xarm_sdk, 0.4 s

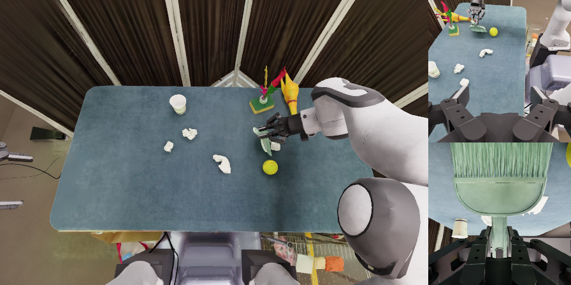R 554 -218 134, -3 83 -56, -100 -3 0, 21. L 292 378 439, 10 -71 -70, -99 -14 0, 85. Camera 224 -16 849, 37 -1 -93, 1 -100 1
right.set_servo_cartesian([553.5, -217.6, 134.3, -180.0, 56.1, -88.2])
right.set_gripper_position(206)
left.set_servo_cartesian([292.3, 377.6, 439.2, 179.9, -45.9, -81.8])
left.set_gripper_position(849)

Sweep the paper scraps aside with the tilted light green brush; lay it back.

right.set_servo_cartesian([560.5, -265.8, 133.2, -180.5, 55.8, -103.6])
right.set_gripper_position(0)
left.set_servo_cartesian([292.2, 377.8, 439.2, 179.9, -46.0, -81.7])
